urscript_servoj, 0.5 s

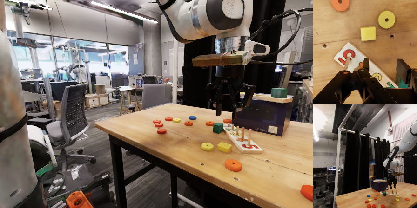R joints 6 4 -16 -128 2 132 -9, 520 -92 99, -2 1 -100, 4 100 1, 44. Camera 65 -305 231, 63 75 -20, 76 -65 -3
servoj([0.1077, 0.0690, -0.2872, -2.2391, 0.0271, 2.3007, -0.1585])
rq_move(120)

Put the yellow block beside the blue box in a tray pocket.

servoj([0.0878, 0.0507, -0.3011, -2.3713, 0.0063, 2.4350, -0.2459])
rq_move(119)
